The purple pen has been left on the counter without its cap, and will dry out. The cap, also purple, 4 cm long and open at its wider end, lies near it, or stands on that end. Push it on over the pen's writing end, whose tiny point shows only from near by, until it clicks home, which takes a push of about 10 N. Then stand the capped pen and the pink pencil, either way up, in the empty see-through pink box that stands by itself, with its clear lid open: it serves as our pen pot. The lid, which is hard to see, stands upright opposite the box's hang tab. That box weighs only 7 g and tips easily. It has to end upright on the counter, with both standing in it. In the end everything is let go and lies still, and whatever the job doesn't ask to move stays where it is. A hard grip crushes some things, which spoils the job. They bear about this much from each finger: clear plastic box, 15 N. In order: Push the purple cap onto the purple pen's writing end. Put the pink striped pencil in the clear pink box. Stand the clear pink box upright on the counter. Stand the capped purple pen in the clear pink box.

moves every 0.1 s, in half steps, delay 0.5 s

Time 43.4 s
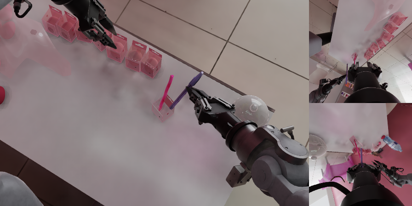C572 R517726337448543574416457466008e594646216 L475727365548586484496521598040e404626304

R502518500e503508506
R504510502
R506508501
R506510499
R506510499
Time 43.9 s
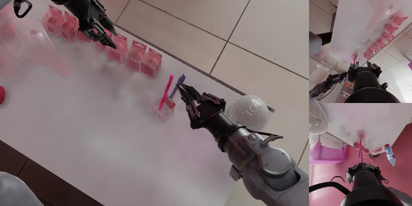C572 R512729338444535575417485446008e594647223 L475727365548586484496521598040e404626304

R504506500
hold
hold
hold
hold
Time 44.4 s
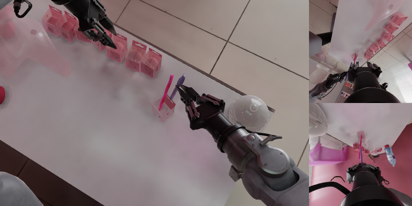C572 R512730338444536575417484446008e595649223 L475727365548586484496521598040e404626304

hold
R496514500498498498493
R492530501498496498493
R490554499498496498493
R490572497498496498493
R489578493
R489574495e516554536
R493564495496508502493e521560524
